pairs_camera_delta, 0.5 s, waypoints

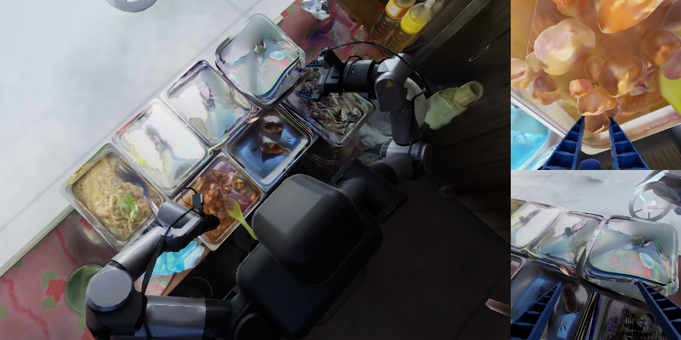R 165 -310 827, -75 -21 63, 39 -91 15, 101. L -179 227 959, 9 28 95, 96 -28 -1, 28. Camera 1049, 0 -17 -98

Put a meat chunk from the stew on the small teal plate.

L: position x=-7 y=-1 z=-51 rotation rx=-2.3 ry=+2.0 rz=+0.9 grip=-7
